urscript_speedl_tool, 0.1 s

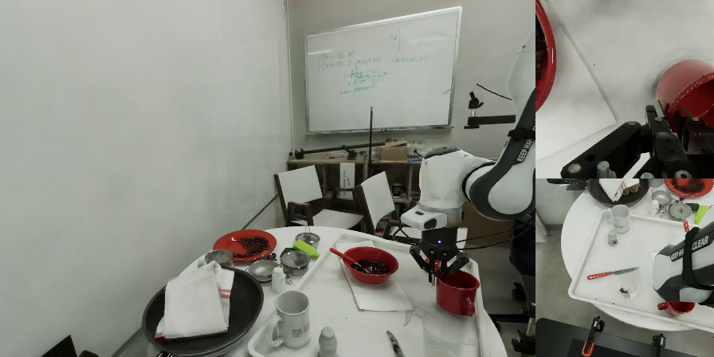R 411 454 587, 3 100 -4, 86 -4 -50, 8. Camera 534, -2 25 97, 100 7 0

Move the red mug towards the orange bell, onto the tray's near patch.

speedl(in_tool([-0.001, 0.002, 0.031, 0.00, 0.00, 0.00]), a=5)
rq_move(255)
